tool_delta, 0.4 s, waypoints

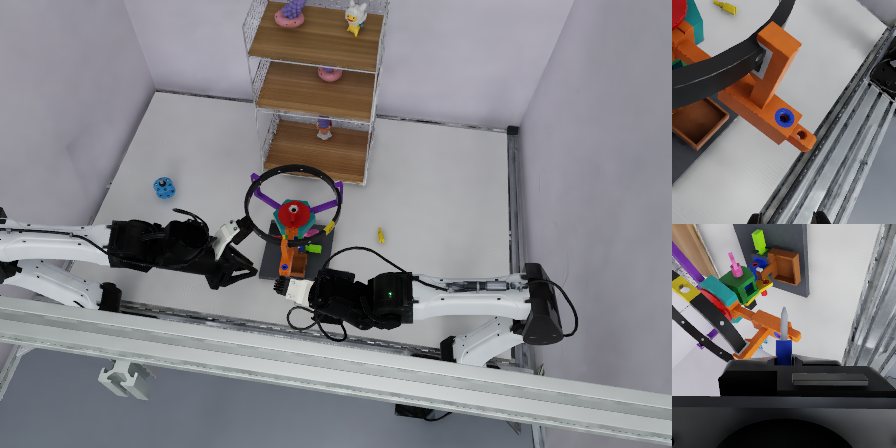R -41 958 467, -52 62 59, -25 55 -80, 13. L -174 984 517, 77 62 16, 43 -32 -84, 22. Camera 1202, 1 84 54, 100 -1 0

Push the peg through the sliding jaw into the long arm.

R461473523514478547487 L500500500500500500501
